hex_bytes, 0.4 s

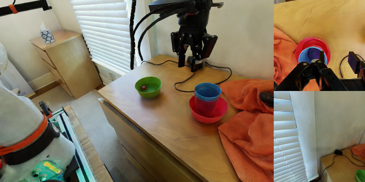R 113 236 391, -12 98 -17, -52 8 85, 49. Camera 422, -11 61 79, 98 18 0

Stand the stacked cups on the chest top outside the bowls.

7A67C18A57FF7F47F9736
